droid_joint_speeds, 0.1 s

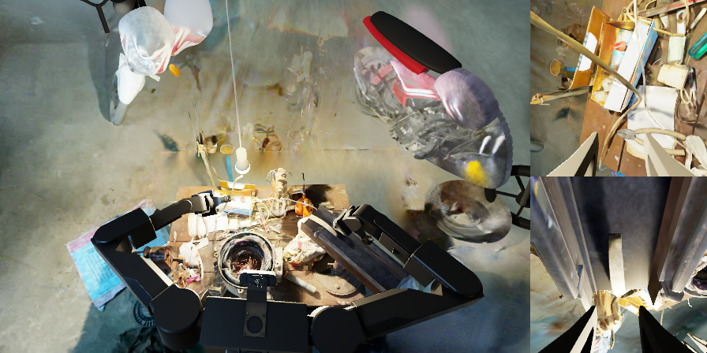R joints -101 70 108 -111 89 -7 -60, 391 -281 369, 21 29 -93, -74 67 3, 33. L joints 72 -52 -89 96 44 -18 -45, 502 222 271, 50 -22 -84, -85 -27 -44, 35. Camera -107 -27 1446, 54 3 -84, 7 -100 1

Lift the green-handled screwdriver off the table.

[0.00, 0.00, 0.00, 0.00, 0.00, 0.00, 0.00, 0.66, 0.02, 0.24, -0.12, -0.21, -0.05, -0.19, 0.05, 0.65]
